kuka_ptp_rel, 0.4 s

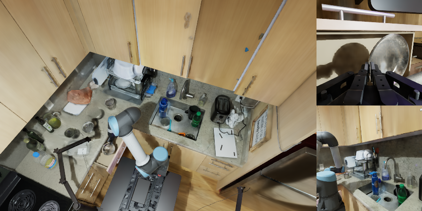R joints -124 -52 118 -142 -67 -212, 68 516 173, -45 3 -89, -89 8 45, 4. Camera -444 -110 1876, 52 15 -84, 28 -96 0

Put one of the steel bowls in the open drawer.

PTP_REL {A1 0.67, A2 5.29, A3 -2.95, A4 -2.62, A5 0.16, A6 0.71}
GRIP(0.5)
